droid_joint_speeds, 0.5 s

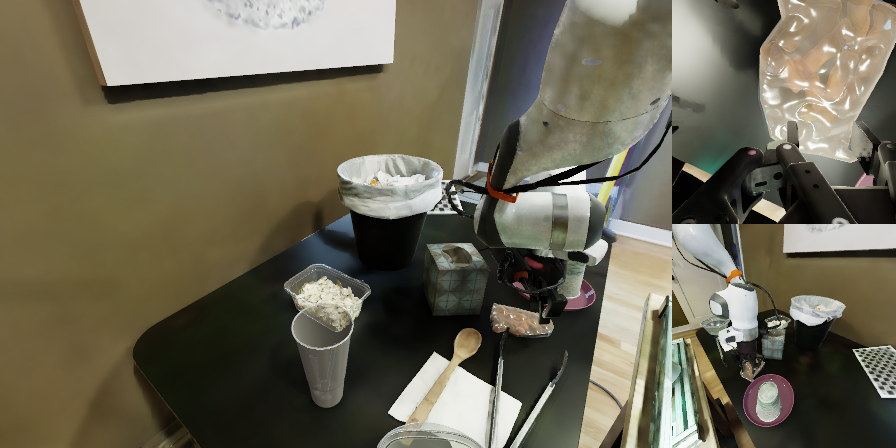R joints 61 44 -50 -156 86 150 70, 276 -94 35, -12 -8 -99, 62 -79 -1, 44. Camera 209 603 553, 63 -63 -46, -72 -69 -3

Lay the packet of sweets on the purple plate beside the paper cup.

[0.01, 0.01, -0.01, 0.00, 0.00, -0.01, 0.01, 0.00]
